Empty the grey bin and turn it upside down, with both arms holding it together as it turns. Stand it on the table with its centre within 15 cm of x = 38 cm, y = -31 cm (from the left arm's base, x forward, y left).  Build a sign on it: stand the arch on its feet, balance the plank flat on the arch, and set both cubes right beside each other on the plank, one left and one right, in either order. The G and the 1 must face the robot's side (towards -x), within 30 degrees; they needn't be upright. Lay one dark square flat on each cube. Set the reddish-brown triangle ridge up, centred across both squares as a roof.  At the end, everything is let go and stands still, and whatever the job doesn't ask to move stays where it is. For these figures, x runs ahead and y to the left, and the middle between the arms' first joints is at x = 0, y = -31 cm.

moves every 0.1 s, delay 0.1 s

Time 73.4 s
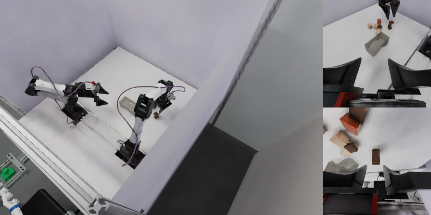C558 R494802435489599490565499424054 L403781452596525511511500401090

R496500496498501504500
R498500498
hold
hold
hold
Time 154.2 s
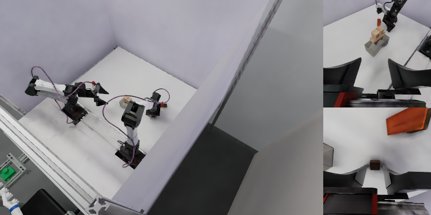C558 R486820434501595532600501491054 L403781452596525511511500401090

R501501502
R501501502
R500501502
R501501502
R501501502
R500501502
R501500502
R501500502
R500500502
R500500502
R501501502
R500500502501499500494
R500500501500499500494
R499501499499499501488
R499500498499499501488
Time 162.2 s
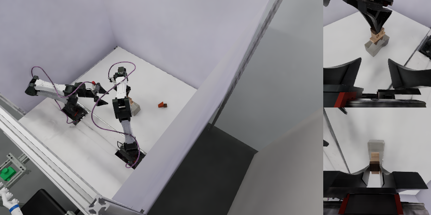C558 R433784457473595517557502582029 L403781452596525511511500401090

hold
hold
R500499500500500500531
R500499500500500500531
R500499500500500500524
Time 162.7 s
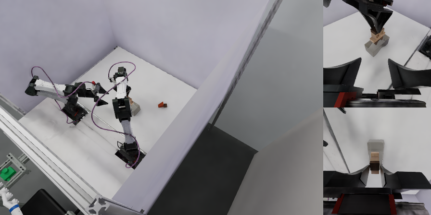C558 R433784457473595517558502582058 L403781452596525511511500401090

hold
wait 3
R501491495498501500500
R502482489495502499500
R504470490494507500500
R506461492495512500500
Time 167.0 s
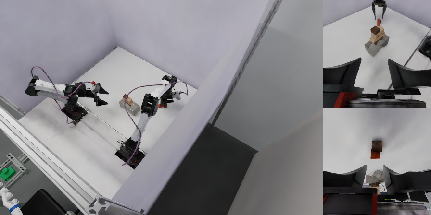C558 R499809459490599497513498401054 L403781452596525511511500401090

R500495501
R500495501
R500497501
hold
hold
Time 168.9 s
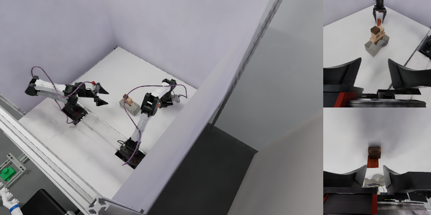C558 R498817458489599496514497401054 L403781452596525511511500401090

R502507503
R502507502
R502508502
R502505502
R502502503
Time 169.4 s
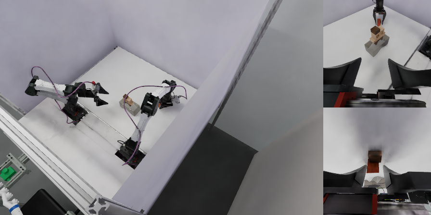C558 R498820458489599496514498401054 L403781452596525511511500401090

R502500503
R502500502
hold
hold
hold
hold
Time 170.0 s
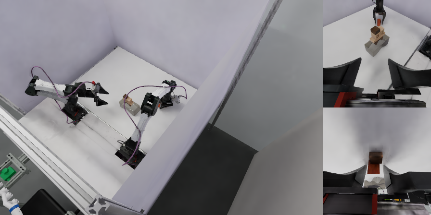C558 R499820458490599497515499401054 L403781452596525511511500401090

hold
hold
hold
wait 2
R499499501500500500494
R499499501500500500494
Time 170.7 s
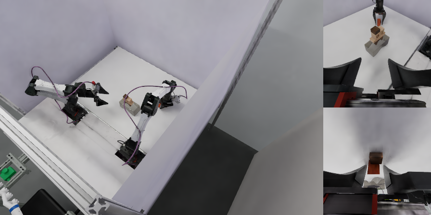C558 R499820458490599497516499401052 L403781452596525511511500401090

R499500501500500500488
R499500501500500500488
R499499501500500500488
R499499500500500500488
R500499500500500500488
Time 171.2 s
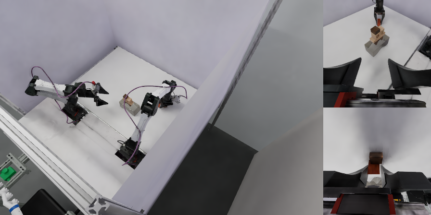C558 R499820458490599497516499401033 L403781452596525511511500401090

R500500501500500500488
R500500501500500500488
R500500501500500500494
R500500501500500500494
R501483503503498499494
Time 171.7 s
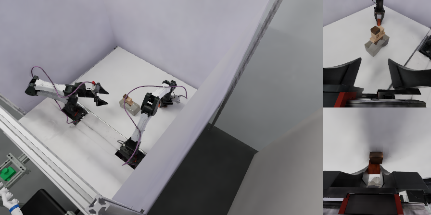C558 R499820458490599498516499401029 L403781452596525511511500401090

R501466506505496497504
R504463514516488491500
R506465519525480485500
R501472517532473481500
R498480520536469479500
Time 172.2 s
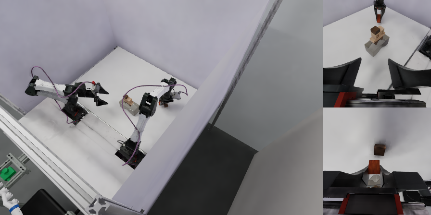C558 R500810459498599513528513405029 L403781452596525511511500401090

R494488522538467478500
R493490524539466477500
R493489525540465477500
R493486526541465476500
R492483526542465475500
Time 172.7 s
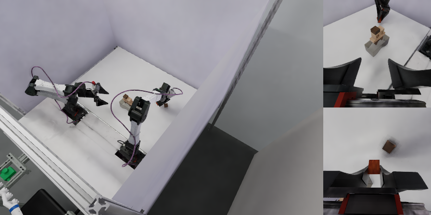C558 R495809458505586550564536432029 L403781452596525511511500401090

R491482524543465475500
R490481522543465475500
R490479520544465474500
R491478517545465474500
R489477514545465474500
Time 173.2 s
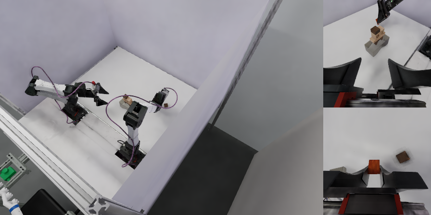C558 R489810460494558581590539479029 L403781452596525511511500401090

R487478511545464474500
R484484508544464474500
R483496502539466476500
R483502497536468478500
R487505497530474482500
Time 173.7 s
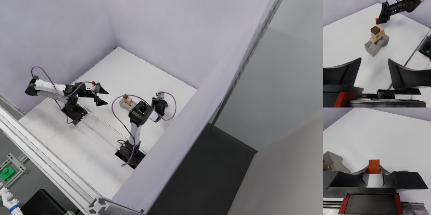C558 R486809463471523593595517526029 L403781452596525511511500401090

R491510496525479485500
R493516495515487491500
R495519497509493494500
R498510499506497496500
R499504500505498496500
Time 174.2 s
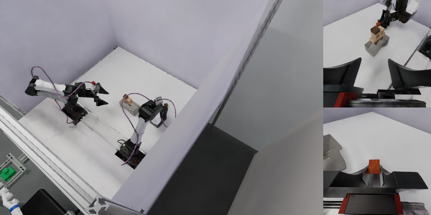C558 R484816462458512590591506541029 L403781452596525511511500401090

R499502500504499497500
R499502499503499498500
R499503499502499498500
R499504498
R499504498
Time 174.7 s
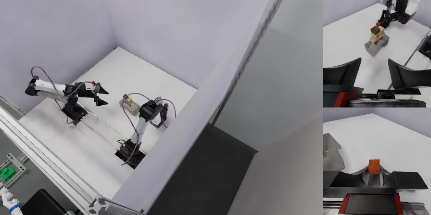C558 R484816462458511590591503541029 L403781452596525511511500401090

R499503499
hold
hold
hold
hold
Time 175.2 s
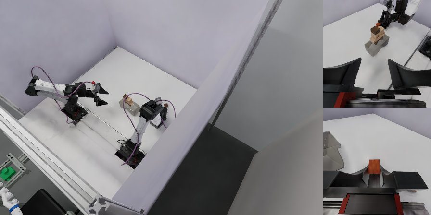C558 R484816462458510590591502542029 L403781452596525511511500401090

R500501499500500501531
R500501499500500501531
R500501499500500501524
hold
hold
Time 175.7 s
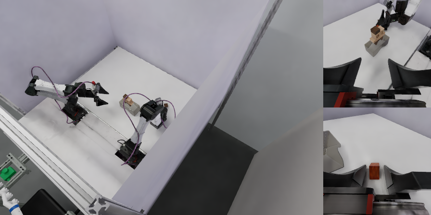C558 R484817462458510590591501542059 L403781452596525511511500401090

hold
hold
R499497497496500502500
R498495495492501504500
R499490492485502502500
R500482490480503498500
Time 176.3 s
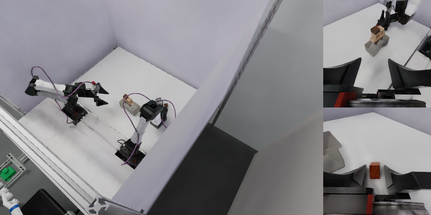C558 R484816461457513590590506542059 L403781452596525511511500401090

R508484486470505492494
R513493481461506489494
R520506477450507489500
R521513469440507490500
R523512466435507488500
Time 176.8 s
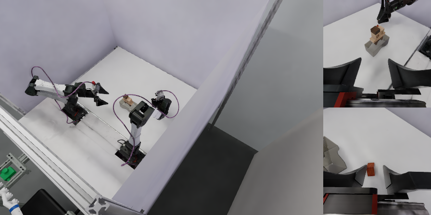C558 R492808461467540585594507533054 L403781452596525511511500401090

R527505464433507485500
R529502463432507483500
R529507461431507484500
R525521461433507486500
R520527461438507488500
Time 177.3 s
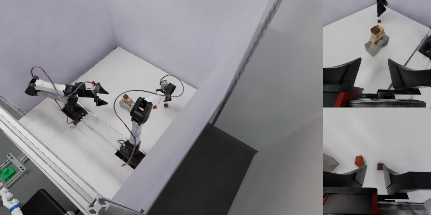C558 R507804464487584553598503519054 L403781452596525511511500401090

R508531467453504491500
R500529475466502494500
R494517478478501497500
R495505484487500498500
R495497486492500499500
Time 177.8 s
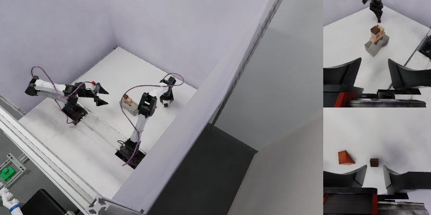C558 R511815460495598520599502516054 L403781452596525511511500401090

R495494489494500499500
R495494490495500500500
R495494491495500500500
R495494493496499500500
R496494497
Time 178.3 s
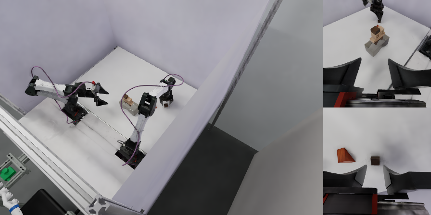C558 R510814458495599516599503515054 L403781452596525511511500401090

R497496499
R499497500
hold
R501498501
R501498501
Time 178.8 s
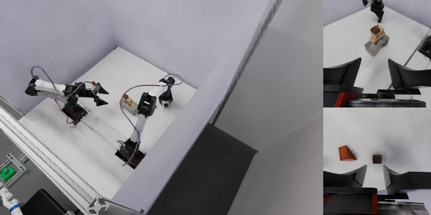C558 R509814458495599514599503516054 L403781452596525511511500401090

R501498501
R502499501
R501499501
R501499501
R501499501
R501499501
R503504502
R505509502
R506513502
R506515501
R504517500
R503521498
R502523496
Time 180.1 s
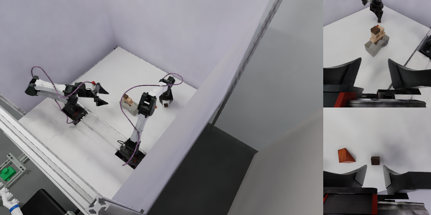C558 R510814460497598517599501516054 L403781452596525511511500401090

R502526495497500501500
R501527494496500502500
R501524494496500502500
R500522494496500502500
R500522493496500502500
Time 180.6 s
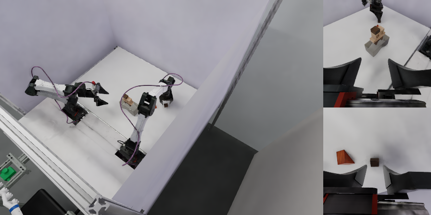C558 R511815460497598518599500516054 L403781452596525511511500401090

R500523493496500502500
R500523492496500502500
R500520493496500502500
R500513495497500502500
R500505498
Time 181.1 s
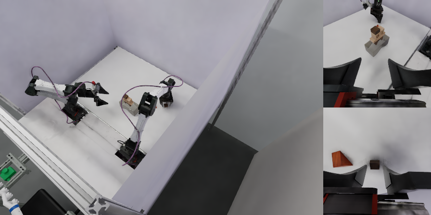C558 R511821458495599515599502516054 L403781452596525511511500401090

hold
hold
R500499500500499500494
R500499500500499500494
R500499500500500500488
R500499500500500500488
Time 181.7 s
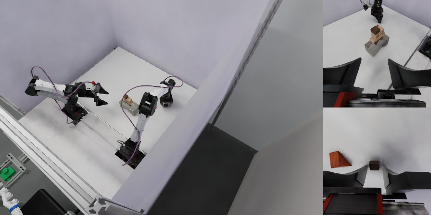C558 R511821458495599515599502516046 L403781452596525511511500401090

R500499500500500500488
R500499500500500500488
R500499500500500500488
R500499500500500500488
R500499500500500500488
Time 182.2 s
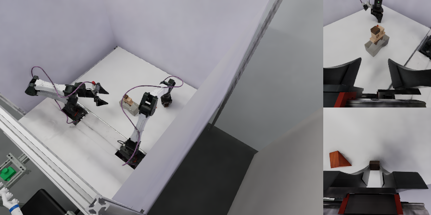C558 R511821458495599515599502516029 L403781452596525511511500401090

R500499500500500500494
R500499500500500500494
R497480500500498500494
R495461499500496500504
R480446497500491500500
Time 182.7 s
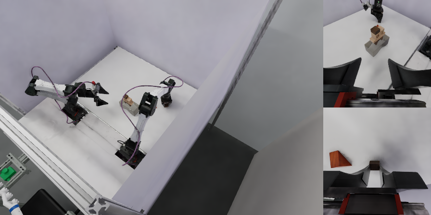C558 R511819458495599513598503517029 L403781452596525511511500401090

R465436497501485499500
R448434492501481500500
R455445495502484499500
R451450492502484500500
R449458488500484501500
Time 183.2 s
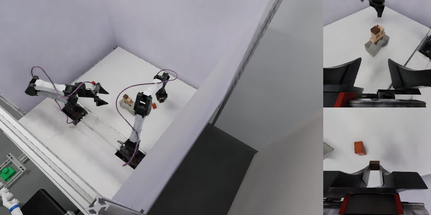C558 R498801459494599515594500535029 L403781452596525511511500401090

R441459484498481502500
R439458486499481501500
R442459488501482501500
R448463486500485501500
R467474487500490502500
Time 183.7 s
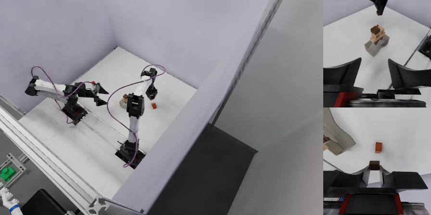C558 R480789457492599512584500554029 L403781452596525511511500401090

R467477487499491502500
R463476488500489502500
R455470488501487502500
R447466489502485501500
R447465488503485502500
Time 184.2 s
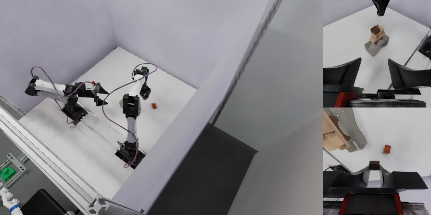C558 R467785454490599508576503565029 L403781452596525511511500401090

R450465489503486502500
R452470489503487502500
R455474490503488502500
R459478489503489502500
R465480490503491502500
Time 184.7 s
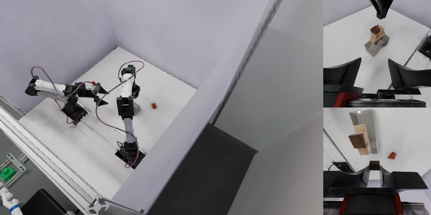C558 R450780452488599505563503577029 L403781452596525511511500401090

R476481492503494502500
R484487494503497502500
R490492495504498502500
R492496495504499502500
R492498496504498502500
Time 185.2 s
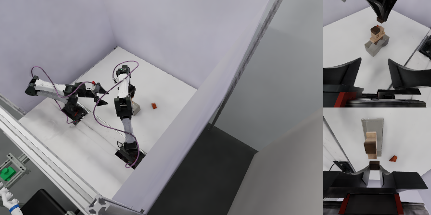C558 R445780450488599504559504580029 L403781452596525511511500401090

R491499498504498502500
R491499500505498502500
R491499500505498502500
R491498500505498502500
R491494501505498502500
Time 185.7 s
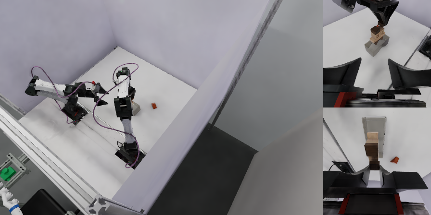C558 R445784450488599503559504581029 L403781452596525511511500401090

R492492500505498502500
R492490500505499502500
R493490499504499502500
R493489499504499502500
R493489498504499502500
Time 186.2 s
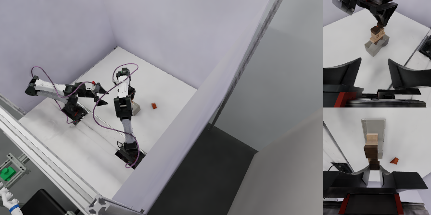C558 R444785450488599504559503581029 L403781452596525511511500401090

R494490498503499502500
R495494499502499502500
R497499500
R499503500
R500503500
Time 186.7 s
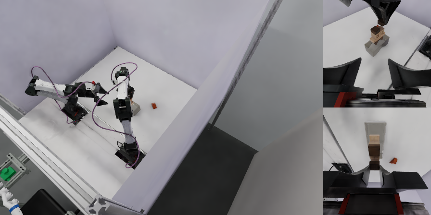C558 R443781450486599508558502582029 L403781452596525511511500401090

R500503500
R500502500
R500502500
R500502500
R501502500
R500502500
R501502500
R499502501
R497502502
R496502503
R494503505499500499500
R494503506
R494502507
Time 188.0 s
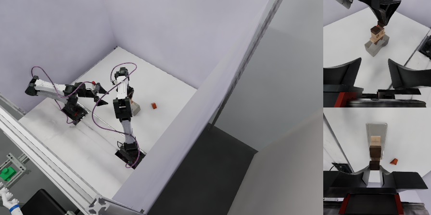C558 R441783450486599506556503583029 L403781452596525511511500401090

R497499506
R499497506
R500498505501503499500
R500500505501503499500
R500501505
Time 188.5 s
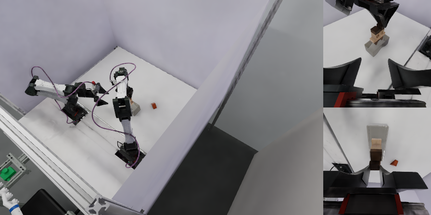C558 R440783450486599506556503583029 L403781452596525511511500401090

R500503505
R501504504
R501504503
R501504502
R501504501
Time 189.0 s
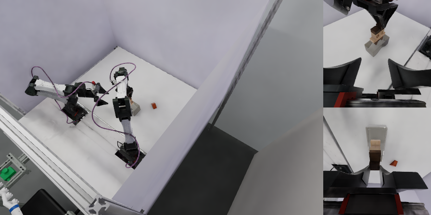C558 R440784451486599507556502583029 L403781452596525511511500401090

R501503501
R501503501
R501503500
R501502500
R501502500
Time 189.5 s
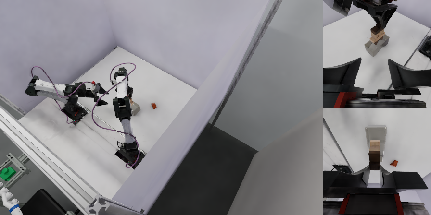C558 R440784451486599507558502582029 L403781452596525511511500401090

hold
hold
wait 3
R500500500500499500531
R500500500500499500531
R500500500500500500524
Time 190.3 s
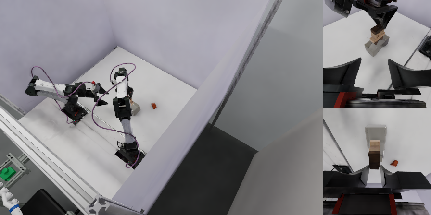C558 R440785451487599507558502581058 L403781452596525511511500401090

hold
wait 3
R500490500
R500480500
R510467502502503501500
R520455503504506503500
